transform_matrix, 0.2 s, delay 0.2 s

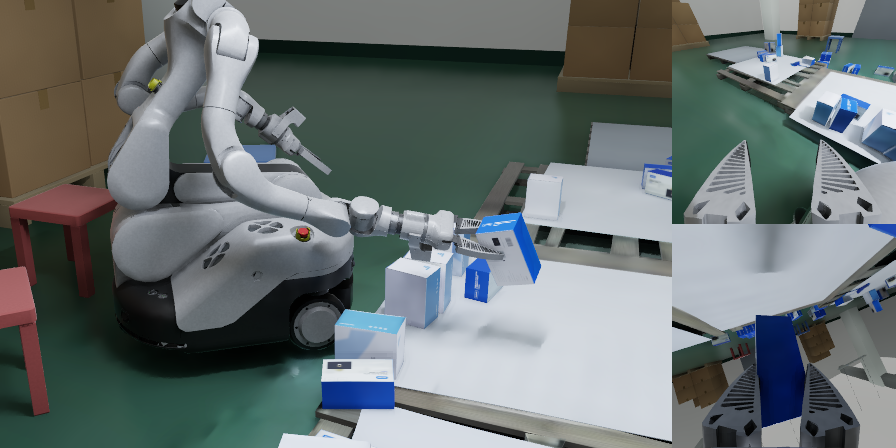R 581 -474 294, 92 -36 -16, 39 84 37, 85. L 337 276 306, 77 2 -63, 1 -100 -2, 119. Base. Camera -252 -1965 948, 26 90 -34, 96 -27 0
right matrix: 0.001 0.389 0.921 0.581 0.402 0.843 -0.357 -0.474 -0.916 0.371 -0.156 0.294; gripper: 0.085
left matrix: 0.633 0.009 0.774 0.337 -0.009 -1.000 0.018 0.276 0.774 -0.018 -0.633 0.306; gripper: 0.119
base: 0.000 0.000 0.000

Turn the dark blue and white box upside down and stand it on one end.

right matrix: -0.281 0.586 0.760 0.497 0.458 0.778 -0.430 -0.460 -0.843 0.228 -0.487 0.149; gripper: 0.047
